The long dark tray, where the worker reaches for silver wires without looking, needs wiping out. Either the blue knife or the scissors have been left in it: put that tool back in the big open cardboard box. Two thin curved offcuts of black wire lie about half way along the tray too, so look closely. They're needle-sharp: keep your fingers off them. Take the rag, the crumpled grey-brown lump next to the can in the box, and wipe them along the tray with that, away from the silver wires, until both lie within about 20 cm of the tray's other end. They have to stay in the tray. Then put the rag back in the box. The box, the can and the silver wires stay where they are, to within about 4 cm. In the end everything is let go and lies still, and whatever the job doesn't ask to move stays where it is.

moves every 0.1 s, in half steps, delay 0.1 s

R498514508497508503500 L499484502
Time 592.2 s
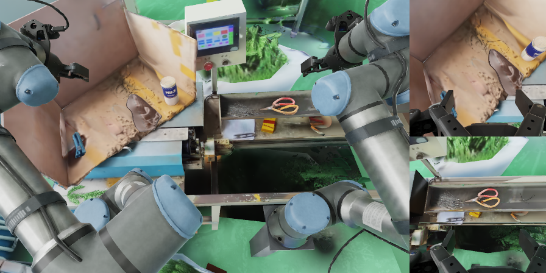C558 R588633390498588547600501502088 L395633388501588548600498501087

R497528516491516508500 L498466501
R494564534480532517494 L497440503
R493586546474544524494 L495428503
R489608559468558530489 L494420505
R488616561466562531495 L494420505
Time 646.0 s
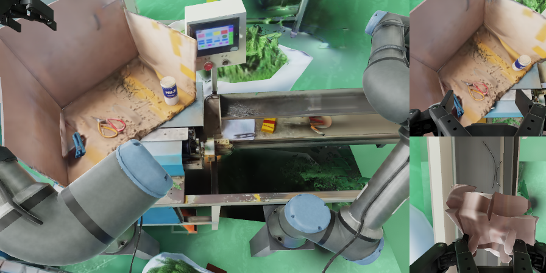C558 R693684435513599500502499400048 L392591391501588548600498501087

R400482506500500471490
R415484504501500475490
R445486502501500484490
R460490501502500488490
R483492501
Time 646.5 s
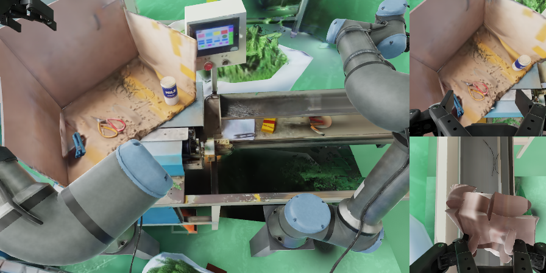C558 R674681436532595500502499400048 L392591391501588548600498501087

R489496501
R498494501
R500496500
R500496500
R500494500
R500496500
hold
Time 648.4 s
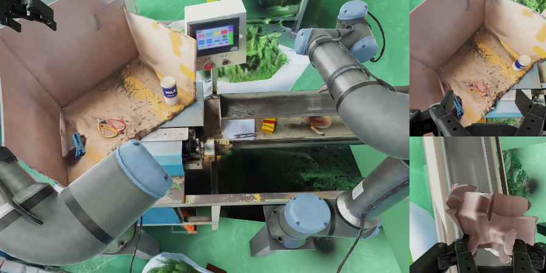C558 R630679427525597502485506401047 L392591391501588548600498501087

R339496466505518512490
R340498469507518511490
R341498467507518511490
R341498467507518511490
R339496465505518512490
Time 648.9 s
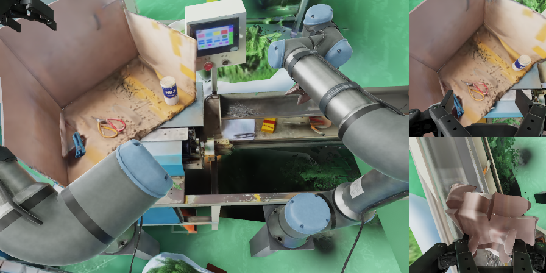C558 R594678420517598504471509405047 L392591391501588548600498501087

R341498467505518512490
R341498465505518512490
R341500465507520511490
R339498465507518511490
R339498465505518510490
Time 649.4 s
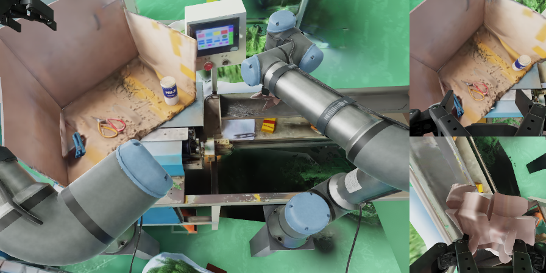C558 R558677412509599507456510411047 L392591391501588548600498501087

R342498463505516512490
R342500461505518510490
R342500463507518511490
R341502461505518510490
R342500463507518512490
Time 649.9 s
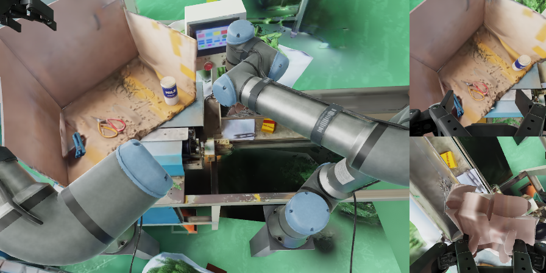C558 R523677404502599511444510418047 L392591391501588548600498501087

R340500463505518512490
R339500465505518510490
R339500466505518510490
R341502482507518511490
R342502497507518512490
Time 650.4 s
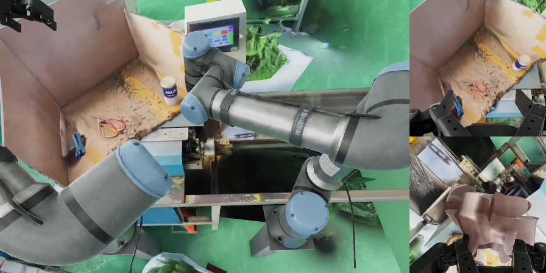C558 R487677396496599516432508427047 L392591391501588548600498501087

R352504520507518511490
R363504532505518510490
R376506553506518508490
R381506565505516510490
R387508577506514508490
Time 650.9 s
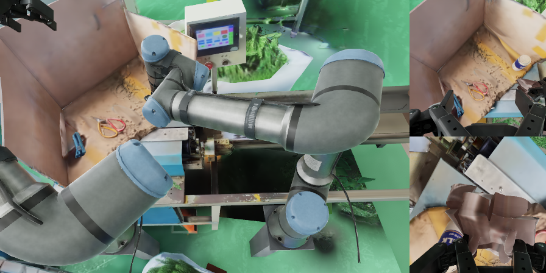C558 R455678402490597522422506438047 L392591391501588548600498501087

R391508580505514510490
R395508586504516507490
R393510585503516509490
R398512582504516507490
R401514579506514508490
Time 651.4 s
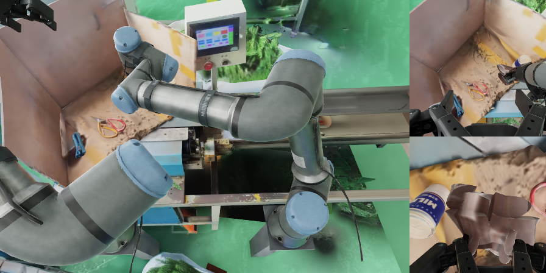C558 R430679420486595527415502448047 L392591391501588548600498501087

R423530561505512506490
R443548544503508505490
R476566516
R493570502
R510562486
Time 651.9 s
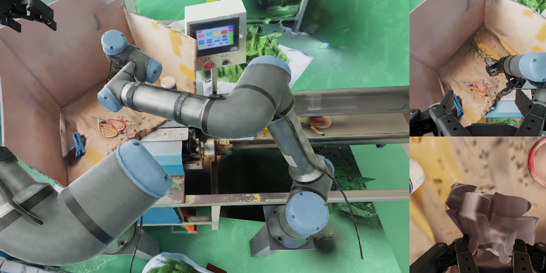C558 R417687431484594530411500454047 L392591391501588548600498501087

R510550482
R511538476
R512530474
R514530473
R514530473
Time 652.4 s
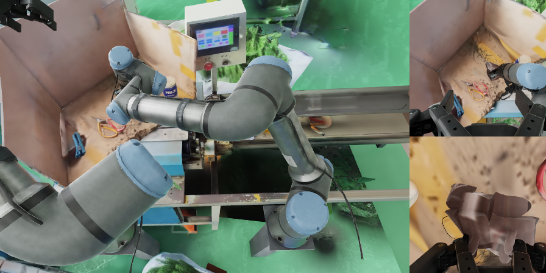C558 R419698426484594530411500454047 L392591391501588548600498501087

R513526477
R511524478
R506514487
R504508493
hold
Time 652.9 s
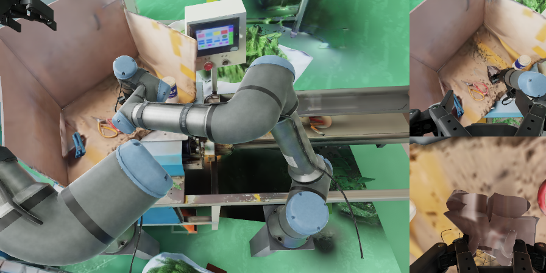C558 R421702422484594531411500454048 L392591391501588548600498501087

hold
hold
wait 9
R500500500500500500528
R500498500500500500528
R500498500500500500528
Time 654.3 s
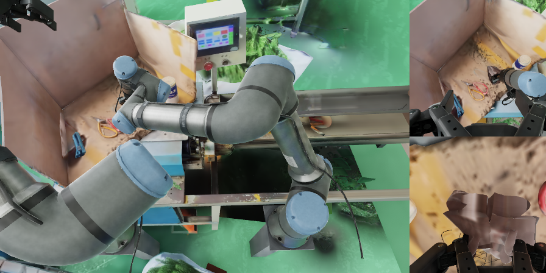C558 R422702422484594530411500454051 L392591391501588548600498501087

R499496502500500500521
R498482501500500500509
R498468501
R500444500
R501432498
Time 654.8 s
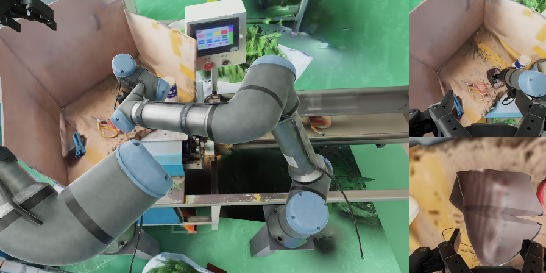C558 R422700422485594530411500454075 L392591391501588548600498501087

R504422495
R505422491
R510414480
R514410473
R519418472
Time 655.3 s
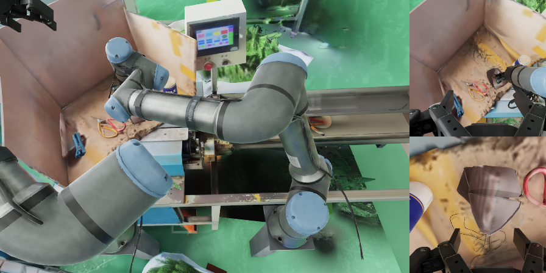C558 R423683419485594530411500454075 L392591391501588548600498501087

R518428476
R511448483
R508460486
R502480494
R501490498
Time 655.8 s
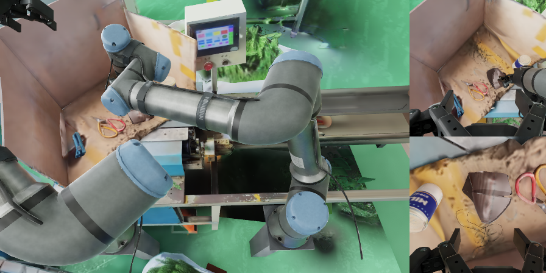C558 R427671414485594530411500454075 L392591391501588548600498501087

hold
hold
hold
hold
hold
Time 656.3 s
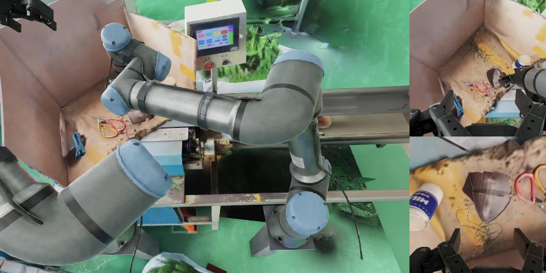C558 R427670414484594530411500454075 L392591391501588548600498501087

hold
hold
hold
hold
hold
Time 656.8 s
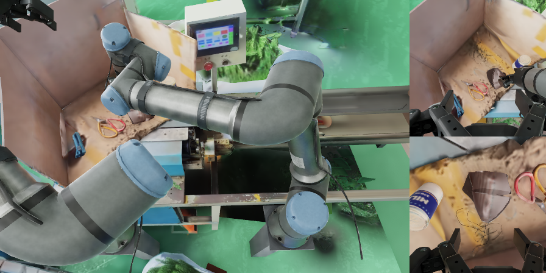C558 R427670414484594530411500454075 L392591391501588548600498501087

hold
hold
hold
hold
hold
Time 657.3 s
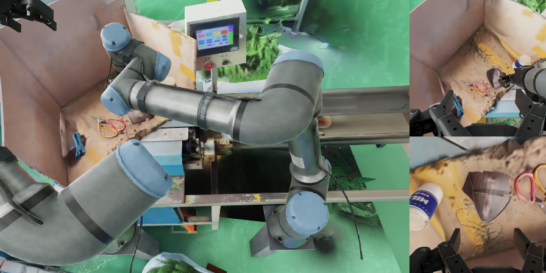C558 R427670414484594530411500454075 L392591391501588548600498501087

done
